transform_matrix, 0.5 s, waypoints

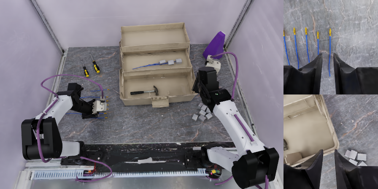R 322 -269 205, 80 -15 -58, -24 -97 -8, 22. L 220 252 58, 11 -58 -81, -99 -5 -10, 18. Camera -166 -18 943, 50 3 -86, 2 -100 -2
right matrix: 0.549 -0.238 0.801 0.322 -0.203 -0.968 -0.149 -0.269 0.811 -0.081 -0.579 0.205; gripper: 0.022
left matrix: -0.012 -0.994 0.110 0.220 -0.815 -0.055 -0.577 0.252 0.579 -0.097 -0.809 0.058; gripper: 0.018

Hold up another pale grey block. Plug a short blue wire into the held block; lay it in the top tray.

right matrix: 0.547 0.237 0.803 0.287 0.322 -0.945 0.059 -0.306 0.773 0.226 -0.593 0.160; gripper: 0.021
left matrix: -0.010 -0.994 0.108 0.220 -0.815 -0.054 -0.577 0.252 0.579 -0.094 -0.810 0.058; gripper: 0.017
